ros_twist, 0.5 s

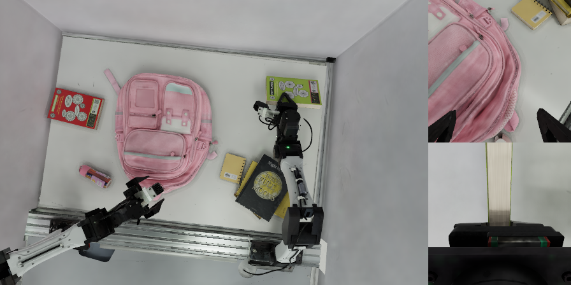R 592 -354 114, 85 -3 -52, -52 -2 -85, 20. L 209 87 140, 44 -44 -78, -77 -63 -8, 96. Camera 357 -126 1174, 4 1 -100, 10 -99 -1

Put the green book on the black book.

right_twist: {linear: {x: -0.128, y: 0.014, z: 0.018}, angular: {x: -0.02, y: -0.02, z: -0.09}}
right_gripper: {position: 0.000}
left_twist: {linear: {x: 0.000, y: 0.000, z: 0.000}, angular: {x: 0.00, y: 0.00, z: 0.00}}
left_gripper: {position: 0.096}
